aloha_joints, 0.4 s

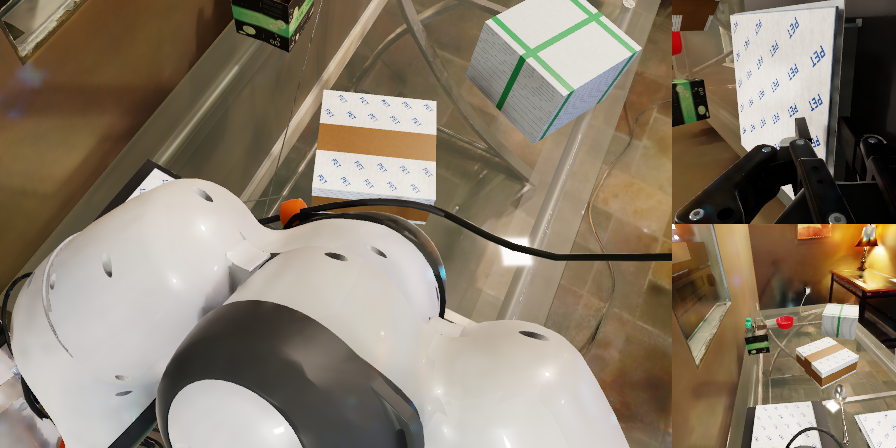R joints 26 57 46 -105 -95 86 60, 423 436 42, 73 -45 -52, -45 27 -85, 27. Camera 151 201 801, 45 -6 -89, -3 -100 6
[0.454, 0.989, 0.805, -1.825, -1.661, 1.502, 1.049, 0.30]

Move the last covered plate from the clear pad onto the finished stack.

[0.459, 1.003, 0.798, -1.813, -1.670, 1.512, 1.058, 0.14]
